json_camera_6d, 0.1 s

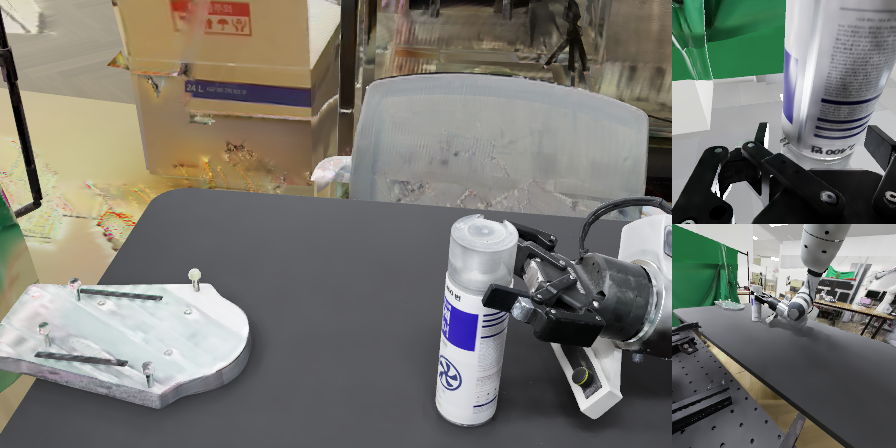R 122 35 767, -94 -24 -26, 10 54 -84, 83. Camera 617, 0 -84 -54
{"arm": {"position": [0.122, 0.035, 0.767], "rotation": [-0.340, 0.807, 0.483, 0.097, 0.541, -0.835], "gripper": 0.083}}

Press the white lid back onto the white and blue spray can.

{"arm": {"position": [0.136, 0.026, 0.764], "rotation": [-0.348, 0.808, 0.475, 0.106, 0.537, -0.837], "gripper": 0.084}}
